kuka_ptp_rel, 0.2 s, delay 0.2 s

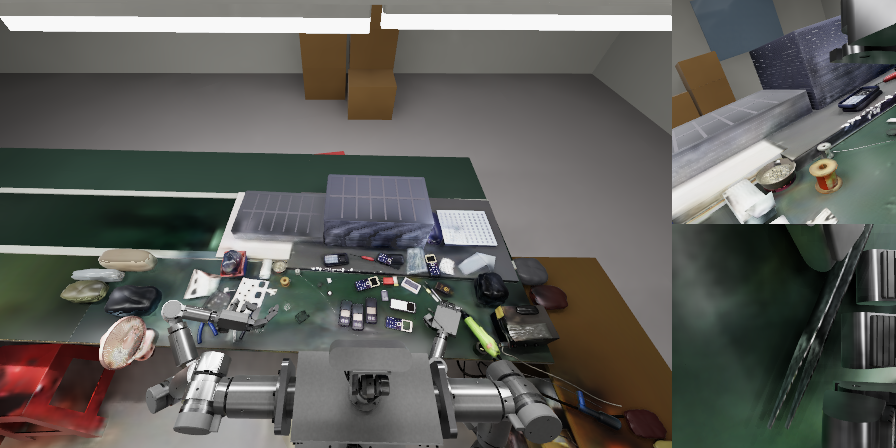R joints -127 93 -131 116 62 62 78, 363 -408 -26, 20 -13 -97, -54 81 -22, 5, tips -60 -83 121, -61 -98 122, -33 -102 108, -6 -90 64. L joints -81 -47 -129 91 -113 -125 -10, 362 426 119, 94 0 -35, 0 -100 1, 129, tips -62 47 147, -95 192 126, -74 219 119, -11 105 32. Camera -84 59 1220, 62 1 -78, 1 -100 -1

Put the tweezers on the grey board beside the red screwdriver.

R: PTP_REL {A1 -0.47, A2 -0.09, A3 -0.44, A4 2.26, A5 0.55, A6 -0.61, A7 -2.04}
R: GRIP(3.5)
